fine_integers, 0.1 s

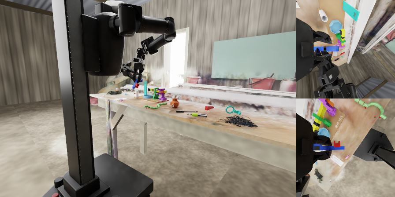R 361 57 164, -2 26 -97, -45 86 24, 18. L 421 86 205, 24 -90 -38, -42 -44 79, 45. Camera -577 -840 258, 76 62 -18, 63 -77 0
36089,5748,16430,-7111,29924,3963,1794,42133,8553,20470,19740,-2904,5298,4518

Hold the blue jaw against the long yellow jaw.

36086,5752,16430,-7112,29918,3963,372,42188,8220,20260,19751,-2911,5309,4594
